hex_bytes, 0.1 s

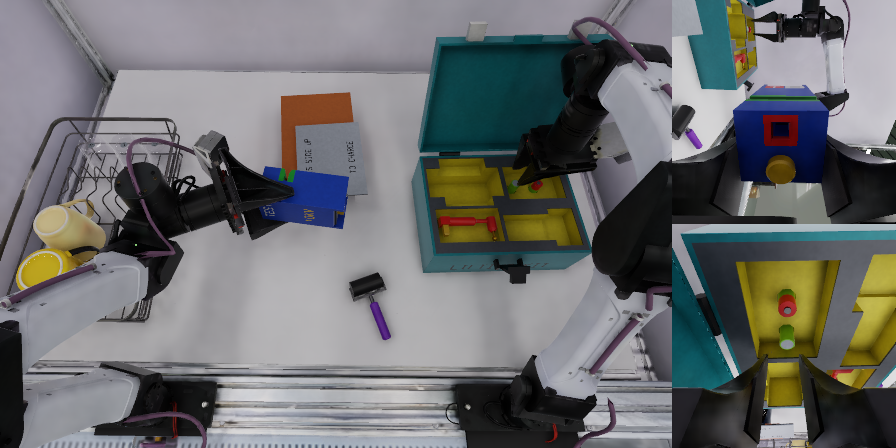R 349 608 391, 10 99 -1, 2 -2 -100, 31. L -73 504 275, 92 4 38, 3 -100 4, 60. Camera 728, 0 90 43, 100 0 0

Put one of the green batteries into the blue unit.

80F7FD8067EB8117FFA4B800800800800800800891
